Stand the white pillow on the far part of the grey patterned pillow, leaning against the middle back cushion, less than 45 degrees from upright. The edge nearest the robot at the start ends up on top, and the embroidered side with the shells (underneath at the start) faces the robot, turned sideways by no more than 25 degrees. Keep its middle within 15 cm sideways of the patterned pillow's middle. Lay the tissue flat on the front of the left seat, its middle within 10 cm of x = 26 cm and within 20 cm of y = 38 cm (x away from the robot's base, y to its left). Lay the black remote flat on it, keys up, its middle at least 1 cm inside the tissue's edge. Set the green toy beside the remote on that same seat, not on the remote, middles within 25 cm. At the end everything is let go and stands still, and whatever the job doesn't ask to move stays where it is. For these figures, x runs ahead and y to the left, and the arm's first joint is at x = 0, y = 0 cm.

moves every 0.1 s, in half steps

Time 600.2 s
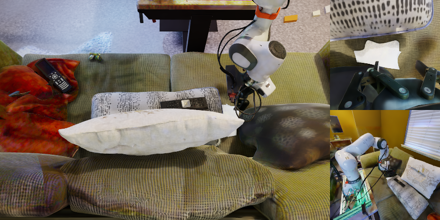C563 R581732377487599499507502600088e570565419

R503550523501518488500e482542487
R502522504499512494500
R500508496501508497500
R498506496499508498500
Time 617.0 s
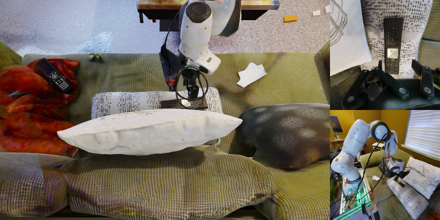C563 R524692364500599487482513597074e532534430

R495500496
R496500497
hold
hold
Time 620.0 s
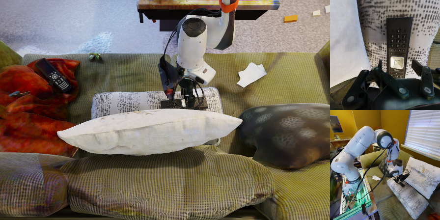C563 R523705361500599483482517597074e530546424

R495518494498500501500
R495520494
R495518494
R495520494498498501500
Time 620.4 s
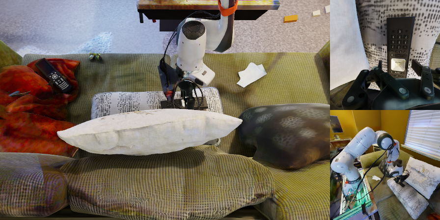C563 R523708360500598482482517597074e530549423

R495520494
R495518494
R495512496
R495508496
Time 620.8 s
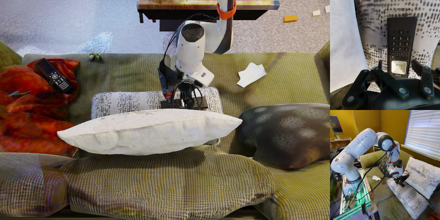C563 R522710360500598482482518597074e529551422

R496504497
R496502497
hold
hold
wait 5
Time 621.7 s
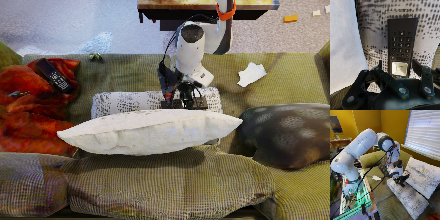C563 R522710359500598482482518597074e529551422

R500500500498500501460
R500498500498500501460
R501498502500500500460
R501498502500500500460
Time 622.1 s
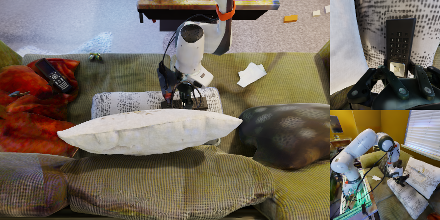C563 R522710359500598481482518597051e529551422

R503498501500500500460
R503498501500500500460
R508454507500500500460
R516410514
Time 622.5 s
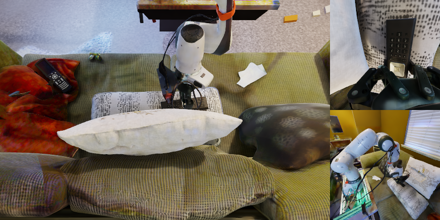C563 R522709359500598481481519596051e529550422

R538382539
R561362565
R558390564
R569394581
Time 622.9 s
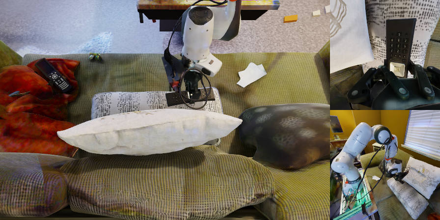C563 R527697362500598480479520596051e532539427

R571396589504506498490
R577390600502506499490
R581382604502508499490
R560404581500508500490
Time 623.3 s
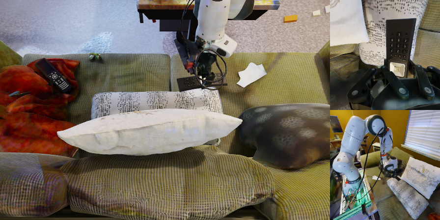C563 R539685374501598481479519596051e539526435

R535428558500508500490
R510454536500508500490
R493472522500508500490
R491482514500508500490
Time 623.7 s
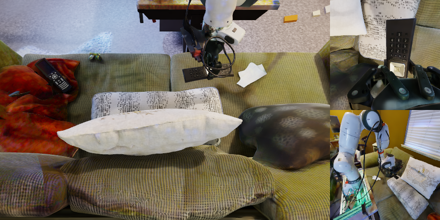C563 R542679378501598481479519596051e543520441

R494484510500508500490
R497484508500506500490
R500486504
R502490504
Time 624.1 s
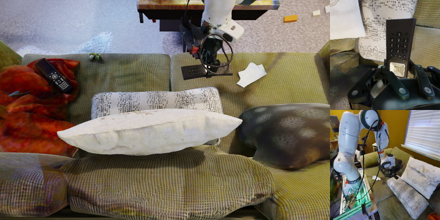C563 R541678379500598481482519596051e543519442

R504494503
R505500502
R503502501
R500504500
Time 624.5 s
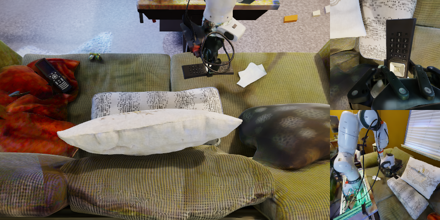C563 R542677379500598480482519596051e543518443

R500504500
R497504499
hold
R501502497
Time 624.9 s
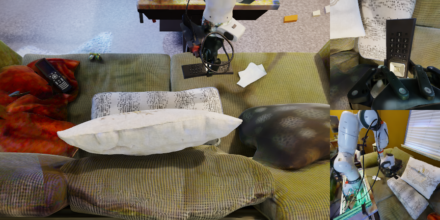C563 R542677380500598481482519597051e543518443

R500502496
R500502496
R500502496
R500502496
R500502496
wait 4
R516512501502498499490e506508490
R556534503504490500490e524524472
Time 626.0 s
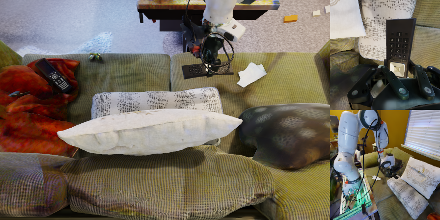C563 R542677379500598481482519597051e543518443

R613570509510480497490e550548449
R677610523514470497490e586578426
R725648547521462496490e619610413
R672622541515470499490e597594431
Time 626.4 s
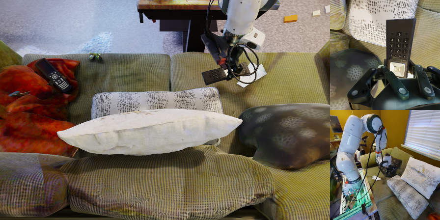C563 R567690384504599489467511594051e556527435

R684642567518468500490e614612438
R683656596519464501490e632628454
R694676634522458502490e653648470
R644638608515470503490e619618481
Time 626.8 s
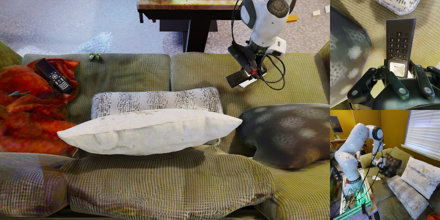C563 R595710400504600501450501587051e575542429

R628638625513470504490e622622500
R601630625512472505490e608616513
R581618620512472505490e594608521
R559594596508480503490e571588519
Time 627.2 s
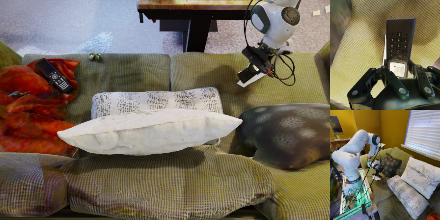C563 R610726418501600509439493579050e591556431

R533562555503488501490e540558511
R514532518
R502512495
R496504488
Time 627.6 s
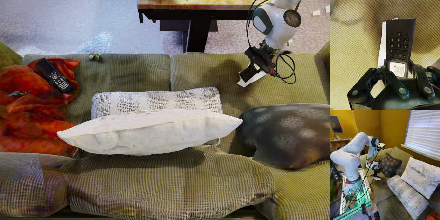C563 R615733425499599511436491576050e597563434

R496502493
hold
hold
R497502504
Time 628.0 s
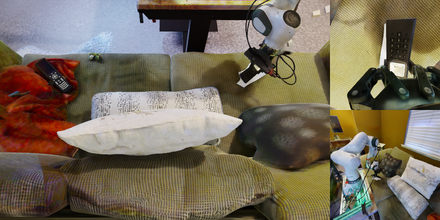C563 R615733424499599510435492576050e597564433

R496502505
R498500505
R501498506
R503496505
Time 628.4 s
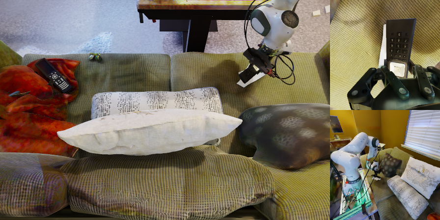C563 R614734425500600510435492576050e596564433

R502496504
R501496502
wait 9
R500504500
R500510500
R500514500
R500520500
R500526500
R500530500
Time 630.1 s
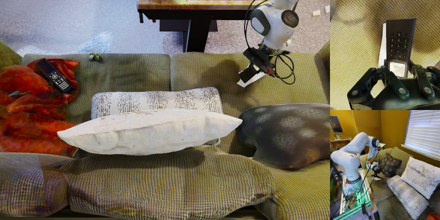C563 R614734425500599510435492576050e596564432

R500536500
R503540496
R504540495
R505542493
